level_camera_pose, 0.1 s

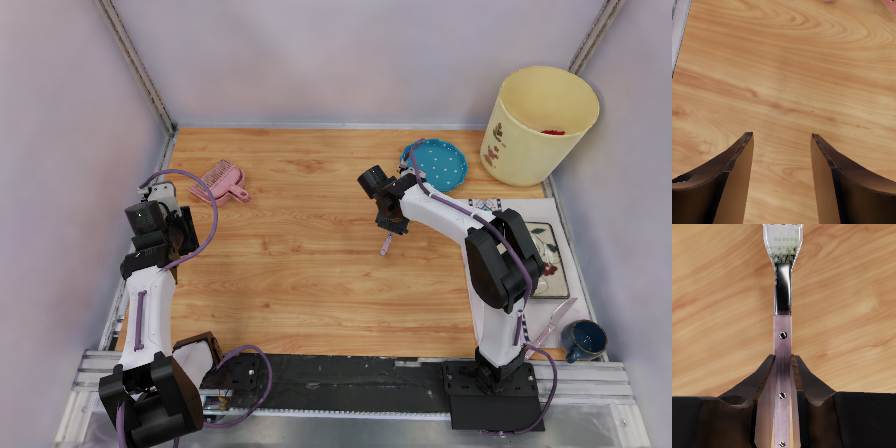R 134 889 513, 22 87 44, 91 -2 -42, 12. L -366 819 447, -17 66 73, 97 0 22, 42. Camera 966, -1 86 51, 100 2 0
R533722378522587544591498458012 L408705362483566573597500522042

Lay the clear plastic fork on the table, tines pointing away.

R532722379521587545591499459000
